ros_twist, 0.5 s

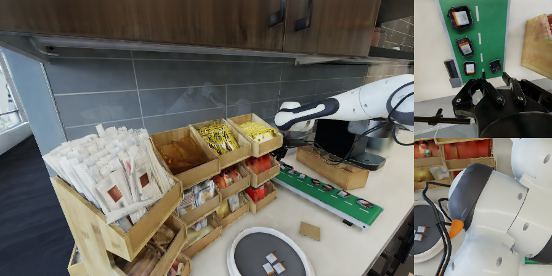R 687 -251 80, 9 17 -98, 11 98 18, 54. Camera 167 491 528, 81 -49 -32, -53 -85 -4

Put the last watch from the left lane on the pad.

twist: {linear: {x: -0.002, y: 0.010, z: -0.040}, angular: {x: -0.07, y: -0.09, z: 0.33}}
gripper: {position: 0.054}
